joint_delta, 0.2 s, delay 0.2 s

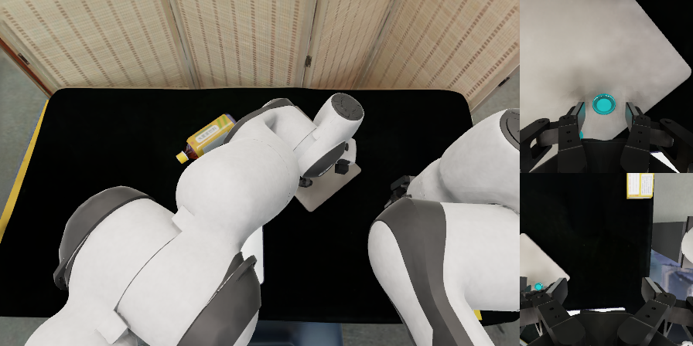R joints 0 -41 0 -155 1 113 45, 325 -247 297, -1 1 -100, -100 1 1, 85. L joints -37 41 2 -95 10 131 9, 555 -110 40, 1 17 -98, -99 11 1, 47. Camera 183 -19 852, 41 3 -91, 3 -100 -2

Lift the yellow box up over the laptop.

L501477500486499492502504
